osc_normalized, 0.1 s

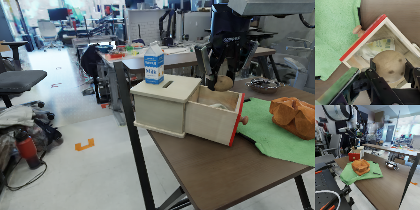R 580 183 132, 1 0 -100, 2 100 0, 44. Camera 261 454 284, 84 -30 -46, -35 -94 -2

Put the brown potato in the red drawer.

[0.000, -0.001, 0.003, -0.001, 0.000, 0.003, 0.91]
